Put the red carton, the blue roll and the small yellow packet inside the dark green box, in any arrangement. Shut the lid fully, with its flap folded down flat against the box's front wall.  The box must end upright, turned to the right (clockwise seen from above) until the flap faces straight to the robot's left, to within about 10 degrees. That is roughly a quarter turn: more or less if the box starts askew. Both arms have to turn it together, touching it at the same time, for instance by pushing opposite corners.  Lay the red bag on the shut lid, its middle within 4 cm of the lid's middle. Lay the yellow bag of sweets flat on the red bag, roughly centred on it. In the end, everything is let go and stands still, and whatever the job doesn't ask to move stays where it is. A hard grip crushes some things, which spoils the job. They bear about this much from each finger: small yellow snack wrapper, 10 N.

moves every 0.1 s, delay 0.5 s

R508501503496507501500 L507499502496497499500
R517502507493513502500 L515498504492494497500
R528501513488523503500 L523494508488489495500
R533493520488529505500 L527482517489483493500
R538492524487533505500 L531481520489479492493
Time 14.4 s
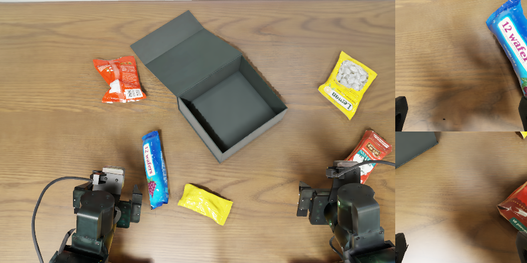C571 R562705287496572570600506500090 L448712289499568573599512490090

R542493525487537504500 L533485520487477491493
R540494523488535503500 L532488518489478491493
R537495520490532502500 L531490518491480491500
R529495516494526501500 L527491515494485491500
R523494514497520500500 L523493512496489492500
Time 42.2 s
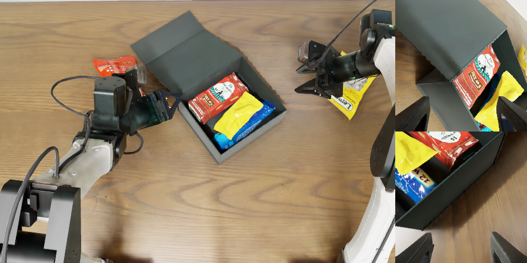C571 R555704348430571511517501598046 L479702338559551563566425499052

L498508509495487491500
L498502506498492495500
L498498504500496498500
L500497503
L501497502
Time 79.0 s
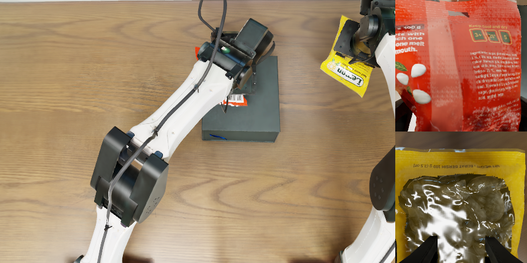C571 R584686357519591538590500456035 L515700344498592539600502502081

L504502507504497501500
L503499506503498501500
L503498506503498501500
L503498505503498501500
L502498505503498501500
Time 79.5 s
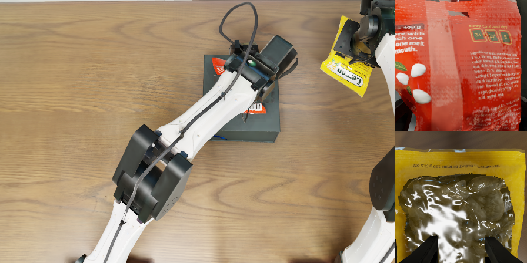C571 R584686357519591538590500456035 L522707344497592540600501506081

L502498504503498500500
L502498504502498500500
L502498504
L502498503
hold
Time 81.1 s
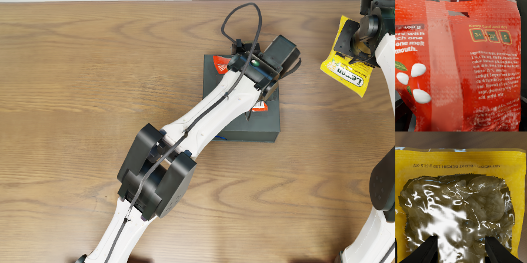C571 R584686357519591538590500456035 L522708346495591542600501508081

hold
hold
L499487498501501499500
L499476496
L500460495502502498500
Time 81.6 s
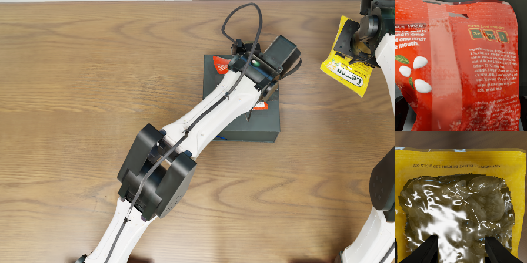C571 R584686357519591538590500456035 L522707346495591542600502508090

L502442498505502495500
R499500500 L501434499507502493500
R498500500 L496432499507503493500
R489500498 L483445493504504495500
R481500497 L471459489502505497500
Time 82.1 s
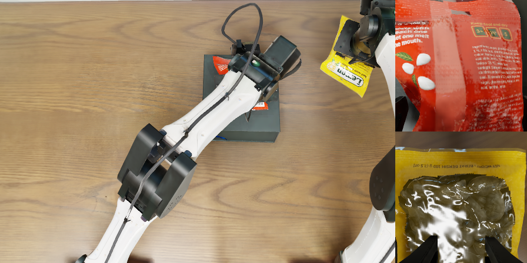C571 R584686357519591538590500456035 L521707344493591540600504508090

R462501493 L453474480498506499500
R450502489 L439485478496506500500
R439501485 L431491475495507500500
R435499484500504500500 L431492472495509500500
R434498482500506500500 L433492470495510500500
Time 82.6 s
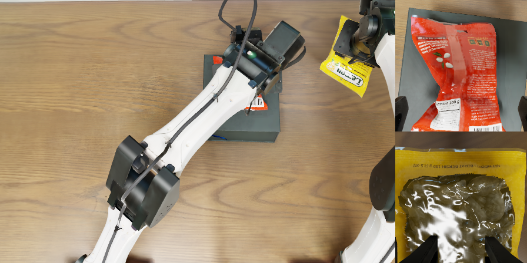C571 R582686357518590538590500457035 L519688341499589546600498505090

R435497484501507500500 L435493470495511500500
R438498487503507500500 L436495470495512500500
R440501491503507500500 L436497470495512500500
R450515490501508499500 L441498470495513500500
R459525492500508499500 L446499471495513500500
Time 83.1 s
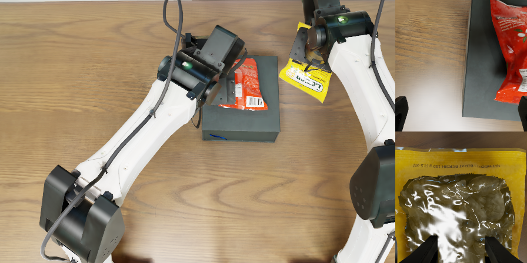C571 R555688352517591537592498462035 L491684332499591541600500502090

R474531495499507499500 L459500475495512499500
R484533498499506499500 L470501479496511499500
R493533501499506498500 L485501484497510498500
R498536499497505496500 L493502488497508498500
R500533499497504496500 L499501491498506498500
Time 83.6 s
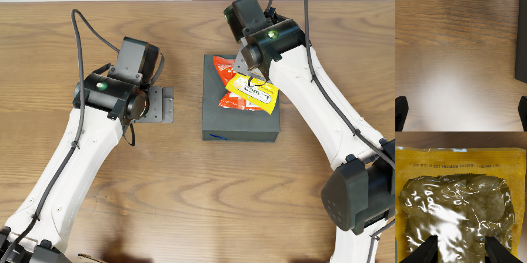C571 R528687346516590539592501461035 L463682323499593537600502497090

R501527498497503496500 L500502492498504498500
R503521497497502497500 L501501492498503497500
R503518497497502497500 L500501492498502497500
R503518496496502497500 L500501492499502497500
R503518496496502496500 L500501493499502498500
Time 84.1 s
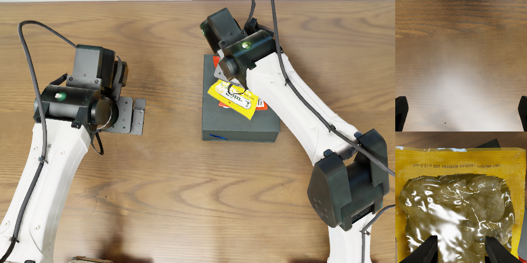C571 R523694348516590541590503458035 L454682319501594534599503489090

R503518496497502497500 L501501494
R503515496497502497500 L501500497
R502510497498501498500 L500501498
R501506499
R501506498
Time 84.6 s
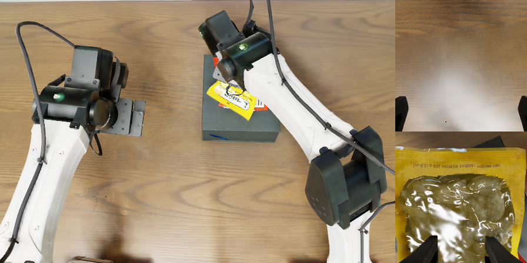C571 R523695348516590541590503457035 L454682318503594533599502488090

R501505498
R500505498
R500504498
R500504498
R500503498
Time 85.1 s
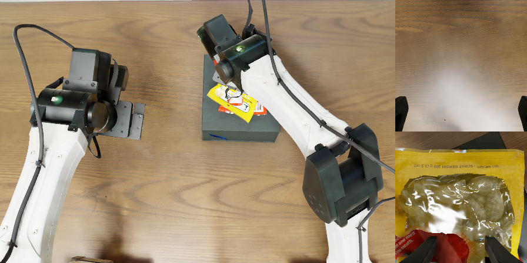C571 R523698348519590539589501455035 L455682317504594533599501486090

R499503498
R499502498
R499502499
R499502499
hold
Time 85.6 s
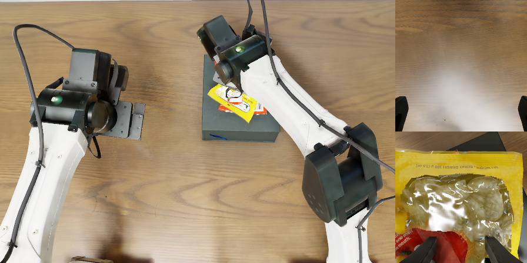C571 R524698348520590539589500455035 L455682317504594533599501486090

R499501499
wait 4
R499500500500500500521
R499500500500500500521
R499500500500500500511
hold
R500497501
R500497501
R499484500
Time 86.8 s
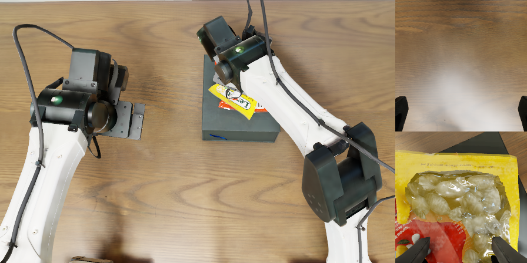C571 R523699348520590539590499456054 L455682317504594533599501486090

R499472498
R497458500
R495447505505500502500
R504448503507498503500
R514456498506496503500
R534464485504491503500
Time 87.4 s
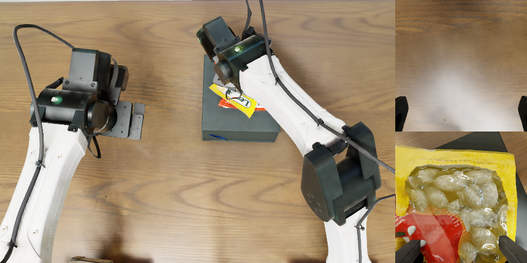C571 R524698345521591534590496456054 L455682317504594533599501486090

R550462477504488504500
R564463472504485504500
R567468469503482503500
R566476465501479502500
R564480465501477502500
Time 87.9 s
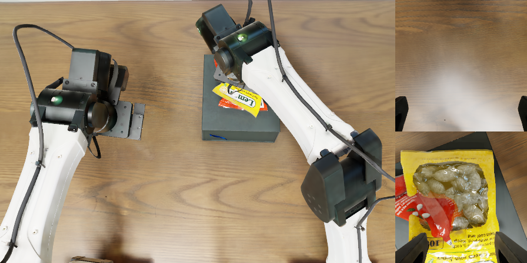C571 R526689341519593532592494461054 L455682317504594533599501486090

R557481469502478502500
R549481473503478502500
R533483482504481502500
R522485487504484501500
R510487492504488500500
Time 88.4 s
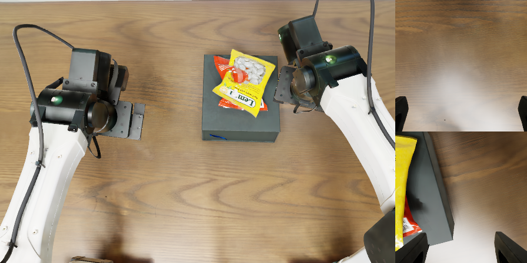C571 R555683326510595530597498475054 L455682317504594533599501486090

R504487495505493500500
R502486498506496500500
R503486499506498500500
R504486499506500500500
R504486500506500500500
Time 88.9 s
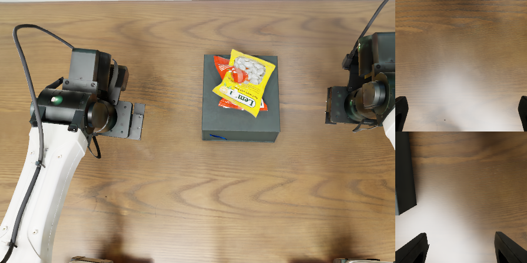C571 R570682318502596528600500494054 L455682317504594533599501486090

R503487501505501500500
R501493501503500500500
R501496502
R501497502
R501497502
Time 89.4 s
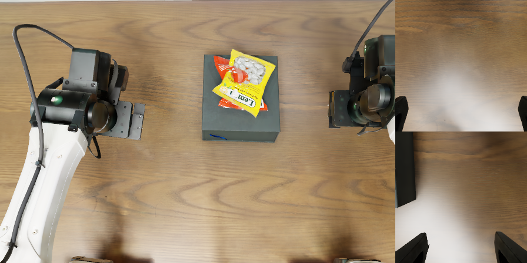C571 R570680318500595530600500497054 L455682317504594533599501486090

R500497502
R500498502
R500498501
R500498501
R500498501
